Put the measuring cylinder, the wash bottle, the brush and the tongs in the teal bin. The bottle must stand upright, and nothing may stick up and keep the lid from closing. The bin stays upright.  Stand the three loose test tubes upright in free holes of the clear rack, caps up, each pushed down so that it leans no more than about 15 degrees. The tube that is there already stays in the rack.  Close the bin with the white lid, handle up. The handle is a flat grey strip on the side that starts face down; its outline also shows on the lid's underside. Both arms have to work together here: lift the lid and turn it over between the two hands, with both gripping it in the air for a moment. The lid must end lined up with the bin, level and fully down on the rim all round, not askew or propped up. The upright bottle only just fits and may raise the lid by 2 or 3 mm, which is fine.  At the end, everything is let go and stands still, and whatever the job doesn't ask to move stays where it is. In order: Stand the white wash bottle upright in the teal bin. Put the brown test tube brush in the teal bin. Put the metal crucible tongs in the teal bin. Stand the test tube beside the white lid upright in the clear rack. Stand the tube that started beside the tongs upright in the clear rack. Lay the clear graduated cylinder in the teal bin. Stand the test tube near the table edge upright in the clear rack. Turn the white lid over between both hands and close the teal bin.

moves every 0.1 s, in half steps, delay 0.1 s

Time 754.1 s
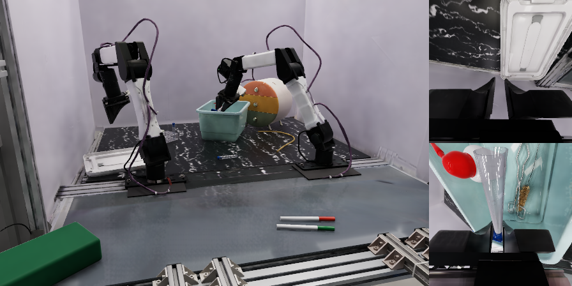C518 R506581618475589537579541454019 L398573560519598506541498409023

R492582501492500489490
R494570501495500491490
R492560503495500493490
R494546503497500494490
R494540503497500494490
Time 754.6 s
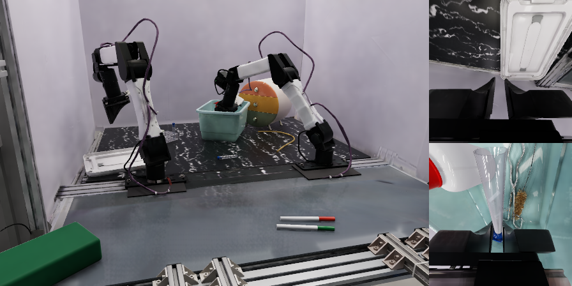C518 R506593618480593532581534452019 L398573560519598506541498409023

R490530503
R488526504501498496490
R490522501
R492522501
R496522501499500496490
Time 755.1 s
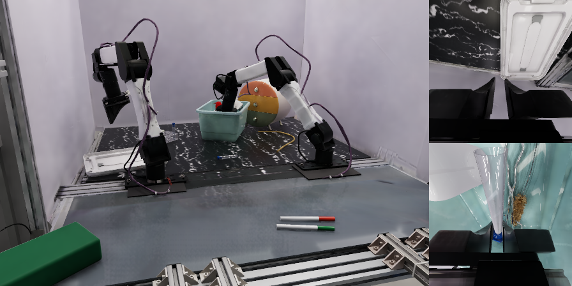C518 R505596619481593531581533451019 L398573560519598506541498409023

R496522503
R496528503
R496526499499500494490
R494520499
R496514499
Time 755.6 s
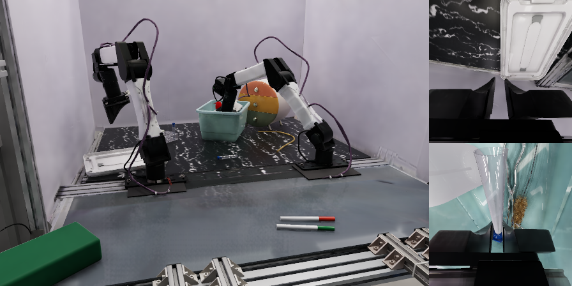C518 R504599620481593531581532451019 L398573560519598506541498409023

R499512496499500496524
R503510495499500496524
R503510493499500496522
R501510494
R501510492
